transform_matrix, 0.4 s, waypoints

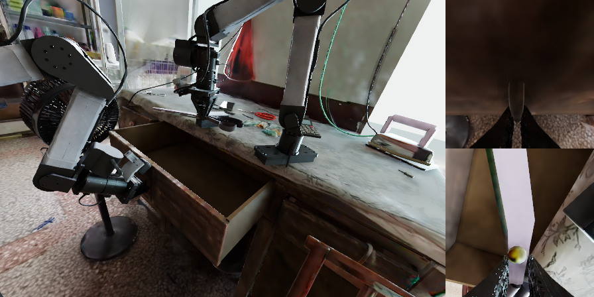R 180 -176 318, -1 -4 -100, 79 -61 2, 20. L 125 13 76, 42 -71 -56, -86 -51 0, 9. Camera -391 -21 498, 82 -35 -44, -32 -94 15
right matrix: 0.612 0.791 -0.007 0.180 0.790 -0.612 -0.037 -0.176 -0.034 0.017 -0.999 0.318; gripper: 0.020
left matrix: 0.285 -0.862 0.419 0.125 -0.486 -0.507 -0.712 0.013 0.826 -0.001 -0.564 0.076; gripper: 0.009

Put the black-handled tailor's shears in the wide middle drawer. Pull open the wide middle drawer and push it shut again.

right matrix: 0.667 0.745 -0.016 0.180 0.745 -0.667 -0.010 -0.155 -0.019 -0.005 -1.000 0.311; gripper: 0.000
left matrix: 0.284 -0.863 0.418 0.125 -0.487 -0.505 -0.713 0.013 0.826 -0.001 -0.563 0.076; gripper: 0.000
